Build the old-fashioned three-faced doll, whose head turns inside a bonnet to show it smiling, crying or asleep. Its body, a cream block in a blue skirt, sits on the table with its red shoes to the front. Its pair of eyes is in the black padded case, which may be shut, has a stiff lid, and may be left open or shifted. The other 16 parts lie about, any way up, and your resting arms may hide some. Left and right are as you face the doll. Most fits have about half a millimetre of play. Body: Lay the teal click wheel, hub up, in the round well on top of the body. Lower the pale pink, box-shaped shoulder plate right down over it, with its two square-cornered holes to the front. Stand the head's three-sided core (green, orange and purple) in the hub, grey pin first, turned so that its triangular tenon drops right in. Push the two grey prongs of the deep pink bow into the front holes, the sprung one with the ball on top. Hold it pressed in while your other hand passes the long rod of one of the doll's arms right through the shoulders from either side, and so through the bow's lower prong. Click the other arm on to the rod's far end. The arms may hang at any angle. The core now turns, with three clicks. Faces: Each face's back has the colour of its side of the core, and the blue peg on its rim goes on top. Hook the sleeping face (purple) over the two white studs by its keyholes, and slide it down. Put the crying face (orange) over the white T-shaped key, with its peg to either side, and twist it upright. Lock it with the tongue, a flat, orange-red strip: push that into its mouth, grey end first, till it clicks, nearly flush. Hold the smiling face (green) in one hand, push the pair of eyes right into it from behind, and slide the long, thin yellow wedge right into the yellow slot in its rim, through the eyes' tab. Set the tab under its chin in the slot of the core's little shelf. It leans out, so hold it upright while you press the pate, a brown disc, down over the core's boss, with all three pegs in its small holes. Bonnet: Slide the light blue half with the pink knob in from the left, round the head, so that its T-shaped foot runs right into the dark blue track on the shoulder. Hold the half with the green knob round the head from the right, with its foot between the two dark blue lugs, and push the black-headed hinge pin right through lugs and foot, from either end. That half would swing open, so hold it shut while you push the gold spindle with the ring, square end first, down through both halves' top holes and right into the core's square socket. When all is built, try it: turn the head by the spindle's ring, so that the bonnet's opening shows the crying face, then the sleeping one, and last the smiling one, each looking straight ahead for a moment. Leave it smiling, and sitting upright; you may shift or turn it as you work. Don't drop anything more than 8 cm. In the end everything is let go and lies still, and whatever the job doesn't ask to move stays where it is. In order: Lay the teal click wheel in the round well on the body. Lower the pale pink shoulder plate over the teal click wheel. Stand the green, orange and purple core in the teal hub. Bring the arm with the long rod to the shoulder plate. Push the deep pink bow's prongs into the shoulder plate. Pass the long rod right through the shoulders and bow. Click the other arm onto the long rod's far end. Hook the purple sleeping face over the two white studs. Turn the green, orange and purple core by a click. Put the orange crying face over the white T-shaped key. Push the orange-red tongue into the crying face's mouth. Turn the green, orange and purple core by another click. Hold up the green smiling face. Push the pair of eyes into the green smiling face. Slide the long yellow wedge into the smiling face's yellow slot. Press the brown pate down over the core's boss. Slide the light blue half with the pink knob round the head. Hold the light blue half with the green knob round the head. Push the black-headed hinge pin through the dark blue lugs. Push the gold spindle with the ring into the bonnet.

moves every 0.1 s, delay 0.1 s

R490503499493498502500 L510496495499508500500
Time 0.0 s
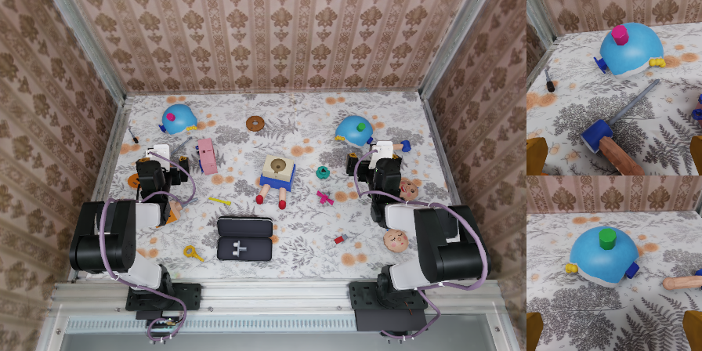C561 R573715384506537593600498495093 L414718385486537592599511510093

R480506498485496504500 L520491490498516500500
R472506498479495505500 L529486485497523499500
R468500499479496507500 L534484482497526500500
R469502496477497507500 L537489479495529500500
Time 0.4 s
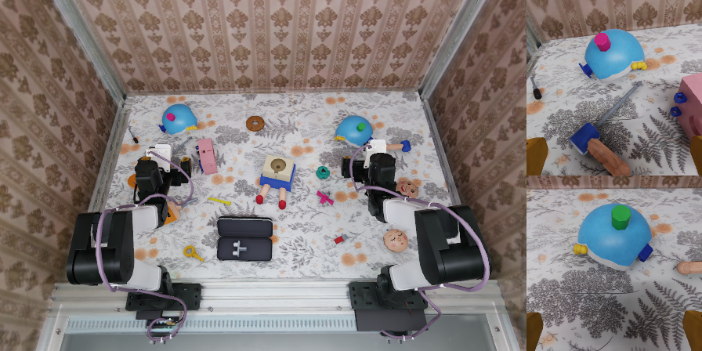C561 R569719384503549587600498498093 L418715384495538593600509501093

R470508492474498506500 L539495478494530500500
R470511490472499505500 L539495477495530500500
R470515488470499503500 L540491478496531499500
R471521485468500502460 L541486479498531499500
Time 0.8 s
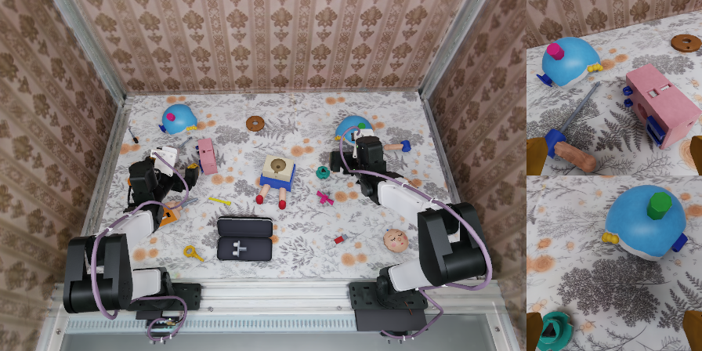C561 R560717385497564577600503501093 L428711378519540590597507476093

R472522483467500501460 L540482480500531498500
R472520482468501500469 L541477481502532497500
R472518482468502498489 L542476480503532496500
R472517480468502497494 L542475479504532495500
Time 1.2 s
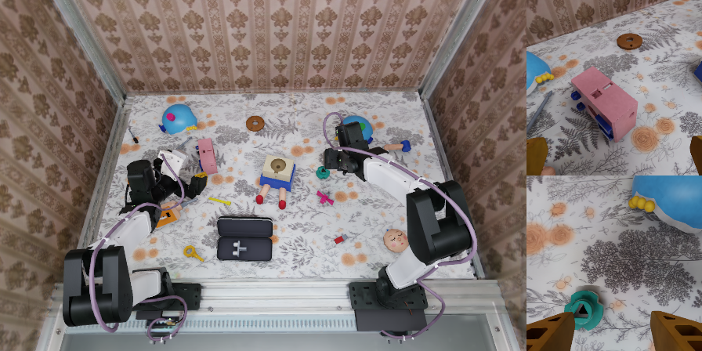C561 R550721385495582556600504503049 L439709372543542580587503451093

R473516479468502495500 L542475478505531495500
R484512479476503496500 L531478483505524496500
R495509479483503497500 L530478484505523496500
R503505480489503498500 L528478484505521495500
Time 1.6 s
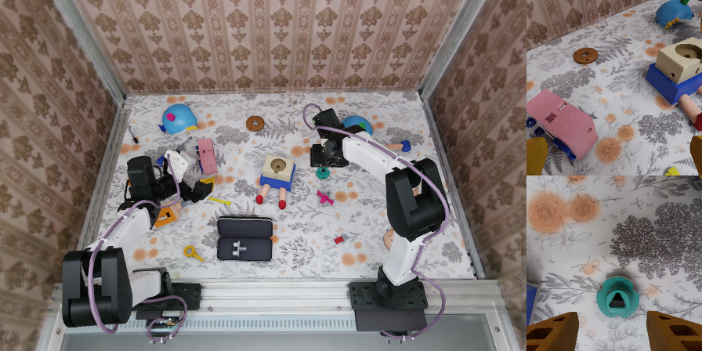C561 R539725384498594533600502502044 L449705367565538566571500430093

R503502487492502498500 L528478485505521495500
R501500492495502499500 L522483488504516496500
R500499494496501500500 L519485489504515497500
R500500496497501500500 L517487490503513497500
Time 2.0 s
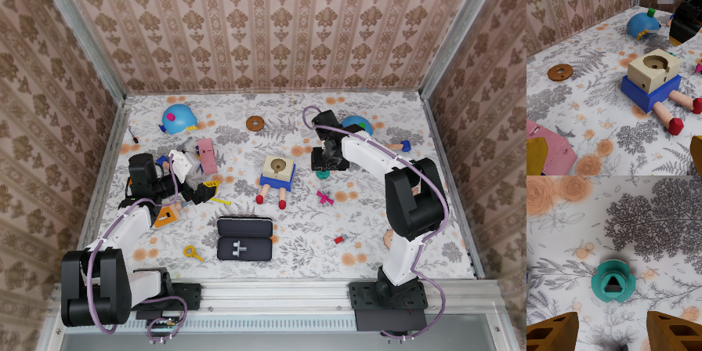C561 R540725381500596528600500501044 L455701364575533557560499420093

R500501497 L517487491503513497500
R499501498 L516487492503512497500
L515488493503511497500
L514489493503511497500
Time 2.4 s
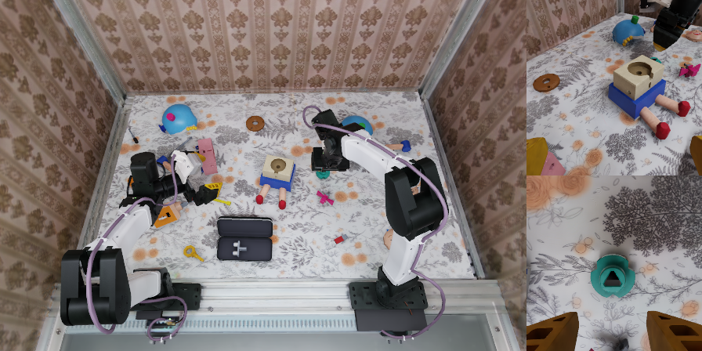C561 R541725380500597526600500500044 L458700362580531551554499416093

L514489493503511497500
L512488495503510498500
L510488496503508498500
L507489497503506499500
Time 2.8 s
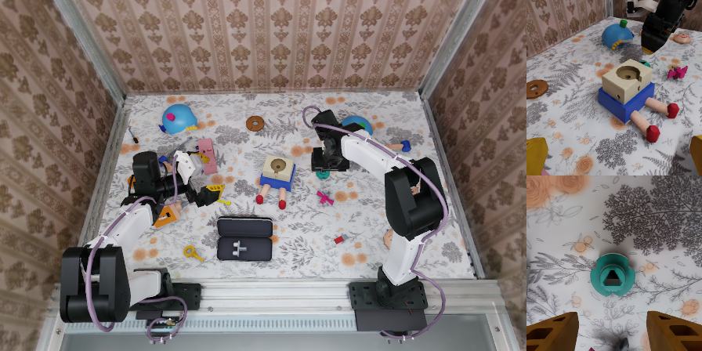C561 R540725379500597526600500500044 L460699361583529547549498413093

L506492497502505499500
L506493497502505499500
L506493497502505499500
L505494498501504499500
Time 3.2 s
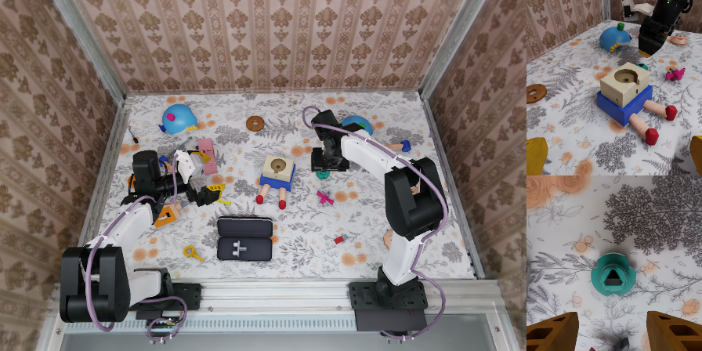C561 R540725379500597526600500500044 L461698361584528546548499412093

L503496499501503500500
hold
hold
L500502499
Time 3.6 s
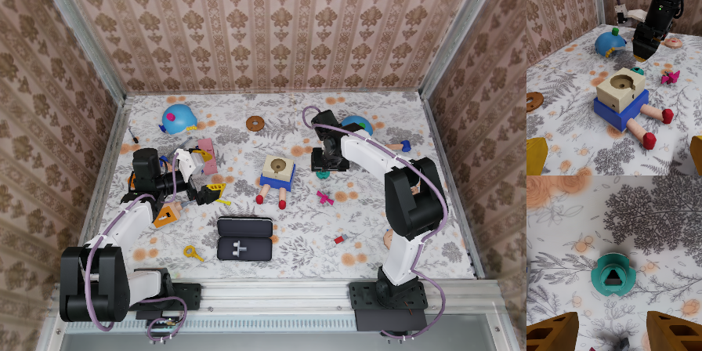C561 R540725379500597526600500500044 L462696360586527543544501410093

hold
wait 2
R501505502
R501509503
R502513505
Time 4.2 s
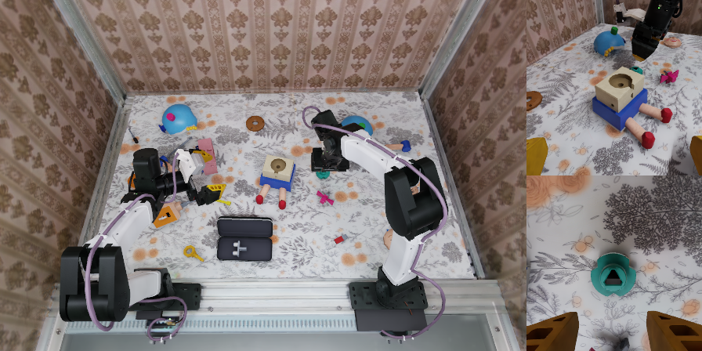C561 R540726379500597525600500500044 L462696360586527543544500410093

R502514506
R502514508501501500500
R503515509
R503516508
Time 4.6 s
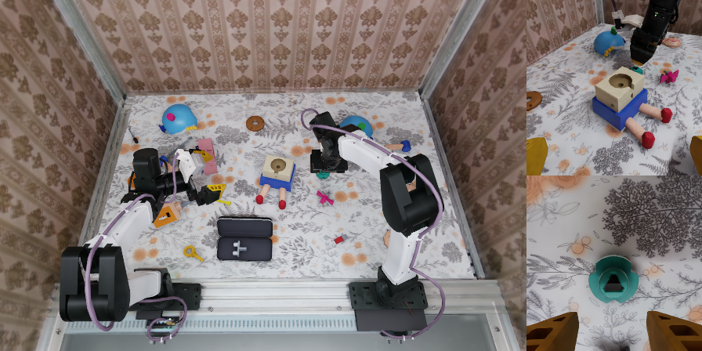C561 R540730380501597523600499500044 L462696360586527543544500410093

R503516509
R503511507503501501500
R503511506
R504512505
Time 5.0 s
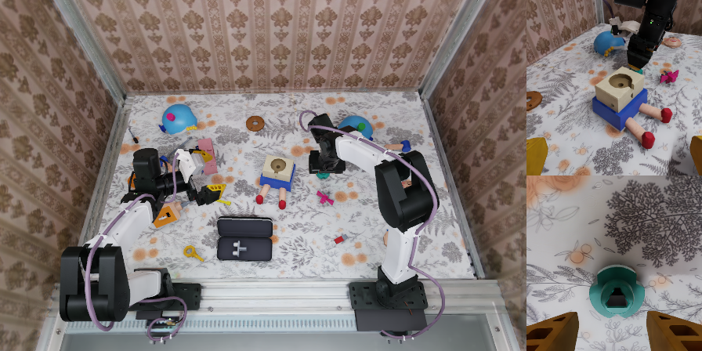C561 R539733381501597524600499500044 L462696360586527543544500410093

R505514504
R506516503
R506516502
R506515503
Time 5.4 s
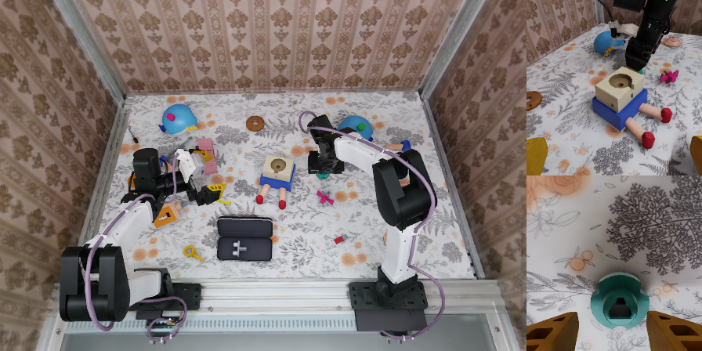C561 R539735382500597525600500500044 L462696360586527543544500410093

R506512503
R507510502
R507507501
R507507500
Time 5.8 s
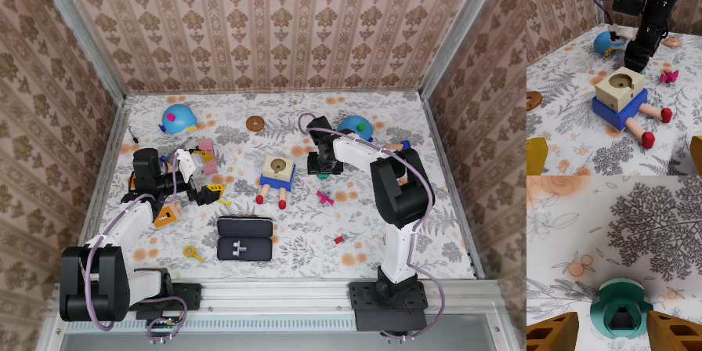C561 R539737383500597525600500500044 L462696360586527543544500410093

R507507500
R507507500
R506505501
R504502502
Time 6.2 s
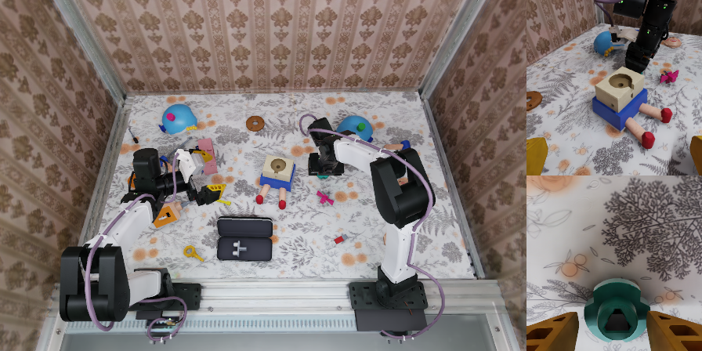C561 R540738383500597525600500499044 L462696360586527543544500410093

R501501501
hold
hold
hold
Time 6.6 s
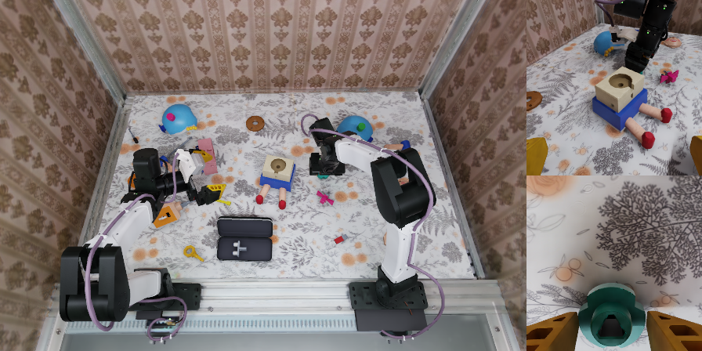C561 R540739383500597526600500499044 L462696360586527543544500410093

R500500499499500500460
R500500499499500500460
R500500499499500500476
R500500499499500500476
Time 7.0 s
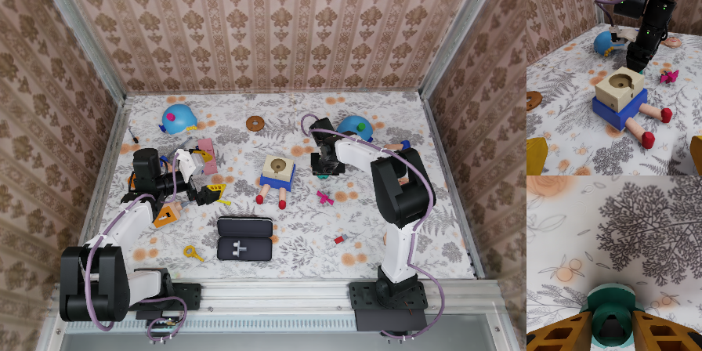C561 R540739383500597526600500499025 L462696360586527543544500410093

R500500499499500500476
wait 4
R501485499
R500470500
R494454499500501500490
R487441499502503500490
R475434494502507500490
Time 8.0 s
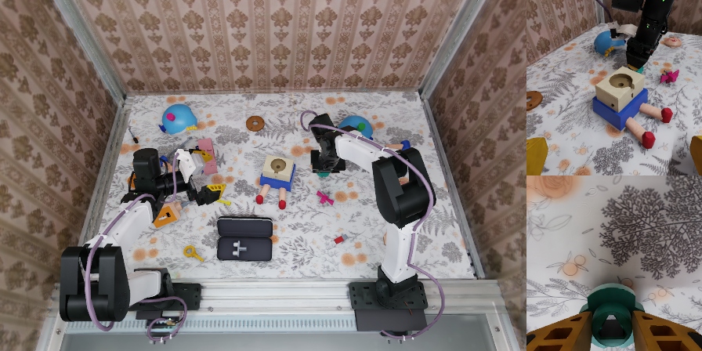C561 R540734384501597523600500499025 L462696360586527543544500410093

R466430488502511500490
R455433485502514500490
R453441483502516499490
R459459483500517498490
